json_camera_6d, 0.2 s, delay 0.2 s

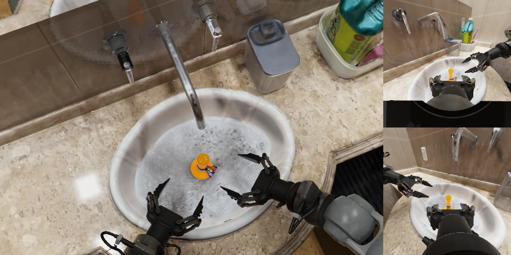R 95 106 1136, -74 -25 63, 49 -84 25, 89. L -14 144 1103, 40 -61 68, 89 44 -13, 89. Camera 1178, 0 -29 -96
{"right": {"position": [0.095, 0.106, 1.136], "rotation": [-0.463, -0.490, -0.739, 0.492, -0.835, 0.246], "gripper": 0.089}, "left": {"position": [-0.014, 0.144, 1.103], "rotation": [0.226, -0.655, -0.721, 0.887, 0.445, -0.127], "gripper": 0.089}}

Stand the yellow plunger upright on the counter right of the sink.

{"right": {"position": [0.095, 0.106, 1.136], "rotation": [-0.463, -0.490, -0.739, 0.492, -0.835, 0.246], "gripper": 0.089}, "left": {"position": [-0.015, 0.148, 1.093], "rotation": [0.222, -0.653, -0.724, 0.885, 0.446, -0.131], "gripper": 0.089}}
